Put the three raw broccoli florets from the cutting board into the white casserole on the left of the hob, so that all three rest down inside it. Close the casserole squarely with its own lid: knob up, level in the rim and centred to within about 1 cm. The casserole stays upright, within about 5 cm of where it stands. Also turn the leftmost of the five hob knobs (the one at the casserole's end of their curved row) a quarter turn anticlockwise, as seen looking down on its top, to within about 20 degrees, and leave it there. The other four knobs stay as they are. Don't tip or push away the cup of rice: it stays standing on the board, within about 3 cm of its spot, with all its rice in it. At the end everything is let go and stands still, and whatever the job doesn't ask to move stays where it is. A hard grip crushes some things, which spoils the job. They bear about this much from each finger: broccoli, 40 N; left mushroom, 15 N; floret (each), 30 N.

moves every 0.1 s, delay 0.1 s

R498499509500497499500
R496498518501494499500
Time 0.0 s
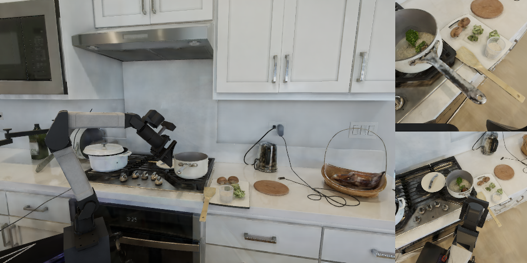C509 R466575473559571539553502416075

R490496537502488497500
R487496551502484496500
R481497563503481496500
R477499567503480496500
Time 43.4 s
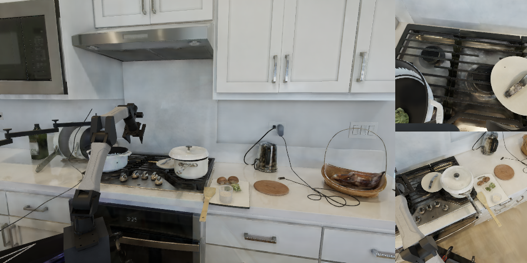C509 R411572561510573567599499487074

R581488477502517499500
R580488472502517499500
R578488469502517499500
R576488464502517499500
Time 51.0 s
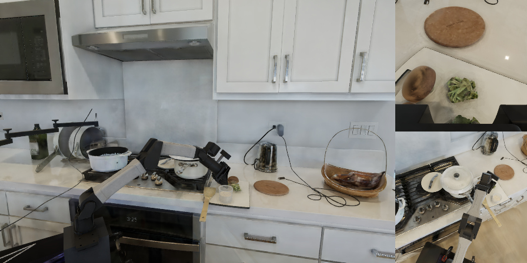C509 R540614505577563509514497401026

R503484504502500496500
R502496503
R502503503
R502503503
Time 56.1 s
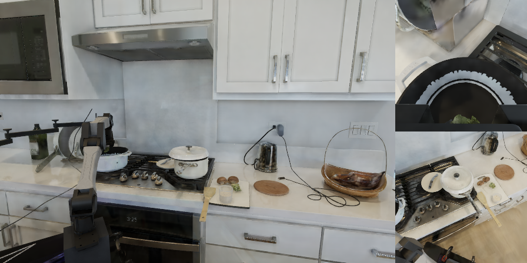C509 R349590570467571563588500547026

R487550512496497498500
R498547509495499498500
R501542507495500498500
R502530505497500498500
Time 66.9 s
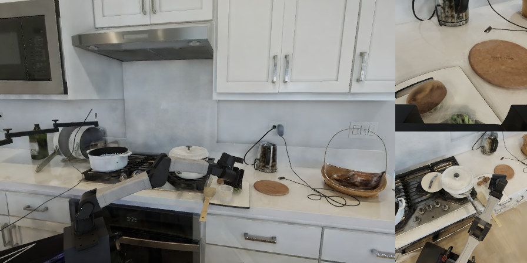C509 R555619510561546565572501431038

R499503498500500501495
R499498498500500500490
R499493499500500500495
R498481497501500499495
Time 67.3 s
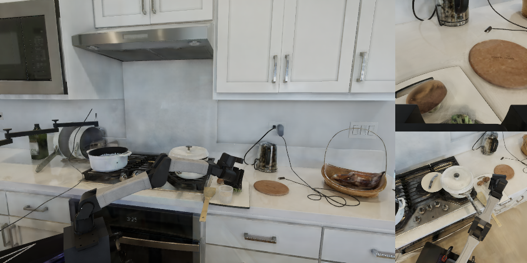C509 R556619510561545565573500431036

R498469496502500499495
R497461495503500498505
R496454496504500497500
R497455498504500497500
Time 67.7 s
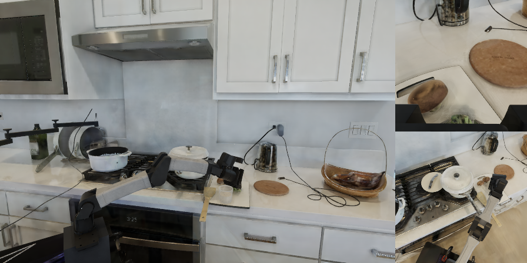C509 R554619509560547564572502431035

R500456500504499495500
R502460500504499494490
R503461501504499494495
R503461501504499494490
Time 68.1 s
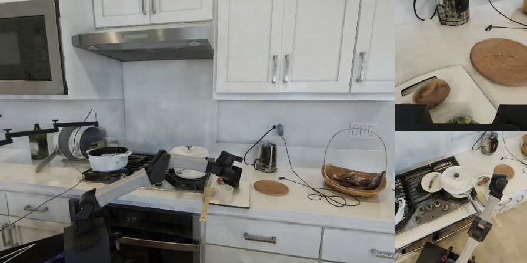C509 R553617509560547565572503431019

R503463501503499494490
R503463501503499494490
R503468500503500495495
R503479500502500496495
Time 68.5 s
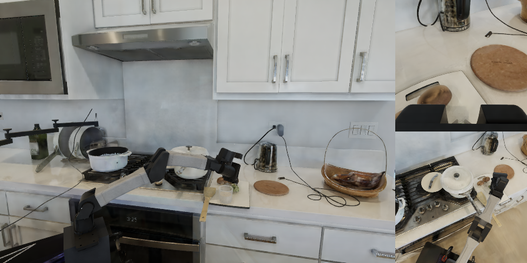C509 R553610510561544566573502431006

R503491499501500498495
R502501499
R503504498
R503504498
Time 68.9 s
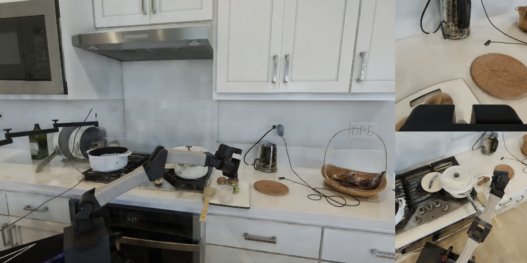C509 R554607510561542567573501432000

R502504499500500500505
R502504499
R501505500
R501506501
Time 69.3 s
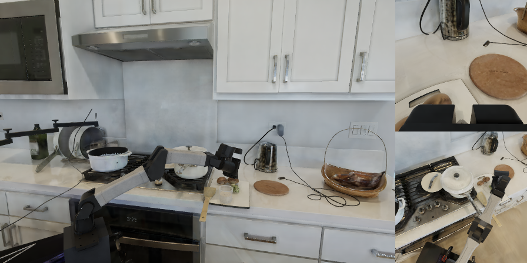C509 R554605509562541567573501432000

R500508501
R500508501
R499512500
R499512500
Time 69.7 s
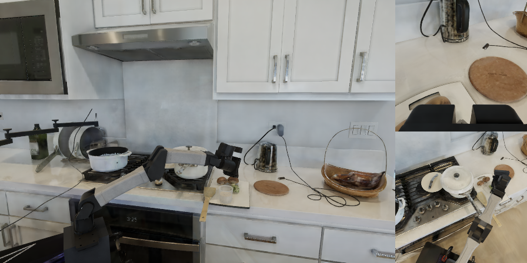C509 R555605509562541567573501432000

R499510500
R499506500
hold
hold
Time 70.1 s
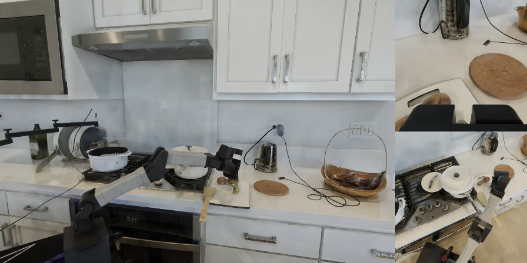C509 R554607509562542567573501432000

hold
R496498496497501501540
R492494493494502502540
R482488484487504504540
R474477477482506505540
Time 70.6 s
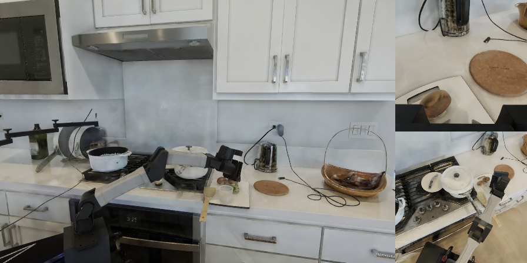C509 R553611508561547564572501431048

R478467480485505503526
R480455481487504499514
R480457485488502498500
R478463485488502499500
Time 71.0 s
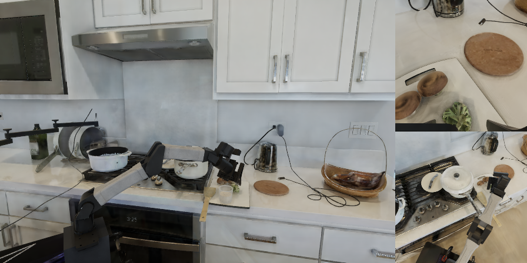C509 R547607500560559554569495428075

R478470487489501500500
R480476489490501501500
R482480490491501501500
R484480492492501500500
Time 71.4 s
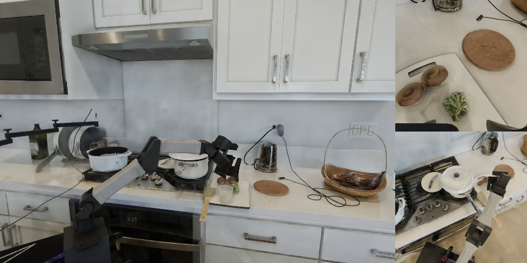C509 R543604497559565548569491428075

R485476493493500499500
R486471494494500498500
R487469495495500498500
R488470495496500497500
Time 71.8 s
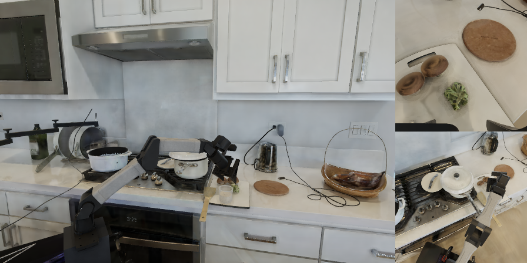C509 R540605494557569544569489428075

R490471497497500497500
R492471499498500496500
R494472501499500496500
R494474502499500496500
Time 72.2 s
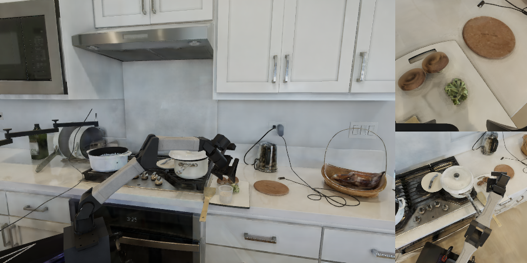C509 R539604493557570543569488428075

R494474502499499496500
R494474502499499496500
R495476502500499496500
R497483501500500497500
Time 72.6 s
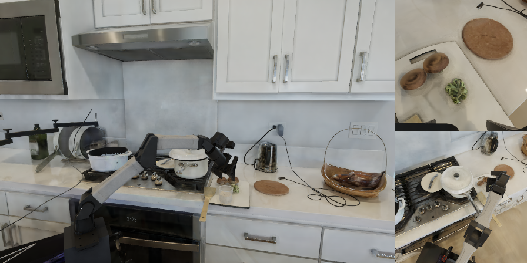C509 R538599494558569543569486429075

R499494500
R501505499
R501511499
R501511499
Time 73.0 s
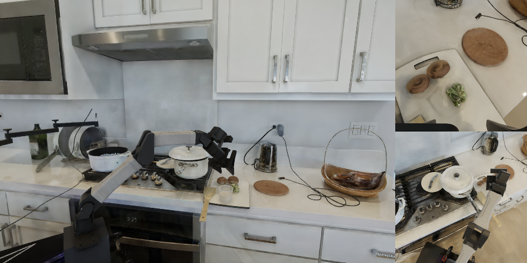C509 R538595494560567543569484429075

R501510499
R501510500
R501510500
R501509500
R501509500
R501508499
R501505500
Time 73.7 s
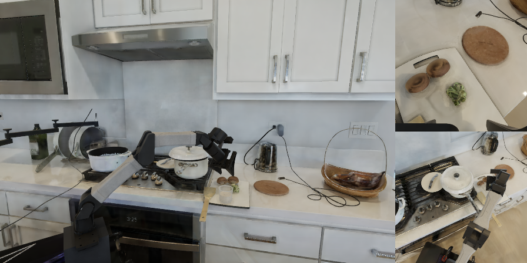C509 R538597494559569543569485429075

hold
R500497500
R501497499
R501497500
R500497500
R500497500
R500497500
R500497500
R500497500
R500497500
R505502504501500498500
R510507508501500497500
R520517516502500494500
R529528524502499492500
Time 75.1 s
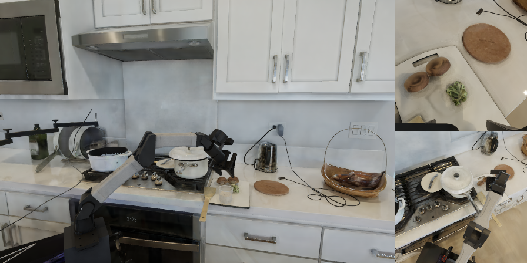C509 R539599494560568543568484429075

R530535529503499491500
R528536530503499491500
R522530525503499492500
R521521520503500491500
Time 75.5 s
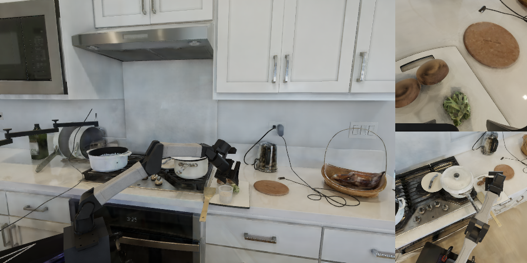C509 R546615501561566543569482430075

R517510514503500492500
R515505510503500493500
R512500508503500494500
R509500507502500495500
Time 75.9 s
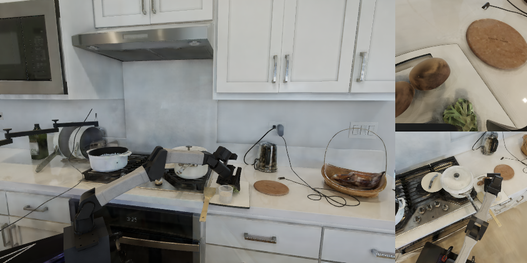C509 R549620503564564544568481429075

R507499506502500496500
R506500506501500497500
R505501505
R503501505
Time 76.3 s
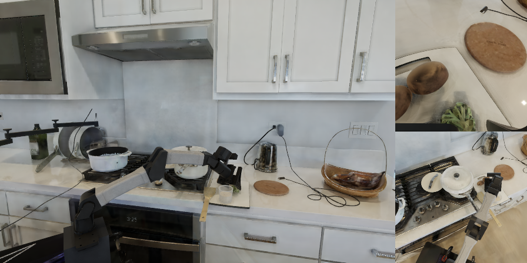C509 R551619504565561544567480429075

R500503504
R500503504
R500503503
R500503503
R501502502
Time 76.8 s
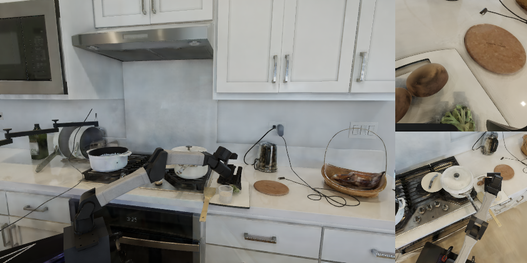C509 R550619505565562544568480429075

R502501501
hold
hold
R501498500
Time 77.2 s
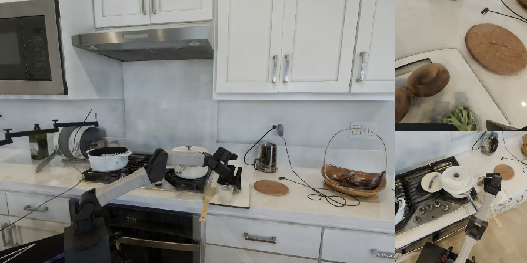C509 R551620505565561545568480429074

R501498500
hold
R501498500
hold
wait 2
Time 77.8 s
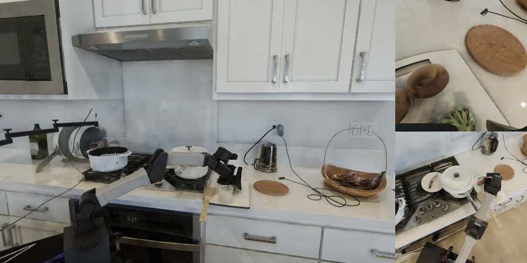C509 R551620505566561545567479429074

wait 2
R499500499500500500495
R499500499500500500495
R499500499500500500490
R499499499500500500490
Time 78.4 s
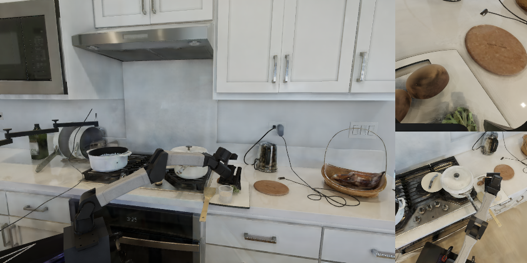C509 R551620505566561545567479429066

R499498499500500500490
R499496498500500500490
R498497498500500501490
R498497498500500501490
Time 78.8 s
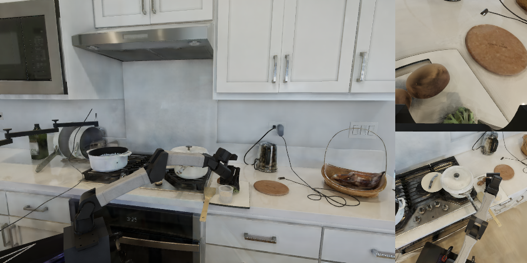C509 R551621505566560545567479429042

R498496499500500501490
R498496500500500501490
R498496500500500501490
R498496499500500501495
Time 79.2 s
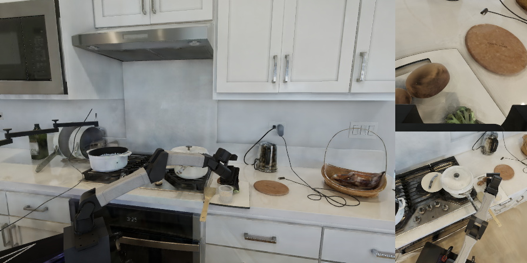C509 R551621505566560545567479429038

R499496499500500501495
R499491499500500500495
R500486500501500499505
R501474501505502498500
